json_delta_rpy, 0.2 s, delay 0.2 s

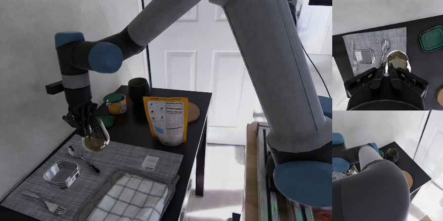R 634 53 105, 1 16 -99, -9 -98 -16, 8. Camera 173 506 536, 30 -79 -54, -94 -32 -6

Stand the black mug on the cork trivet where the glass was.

{"arm": {"position": {"x": 0.7, "y": 0.1, "z": -0.1}, "grip": 0.45}}
